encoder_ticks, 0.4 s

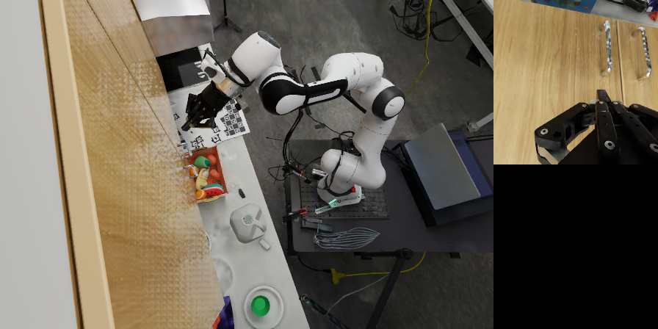R joints 68 -39 -54 -102 -12 130 -22, 608 -14 685, 70 44 -57, -53 85 0, 2. Camera 425 383 1474, 0 -33 -94, -100 -1 0
2818,1605,1439,892,1914,3532,1803,2

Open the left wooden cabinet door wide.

2727,1566,1557,786,1885,3511,1874,31
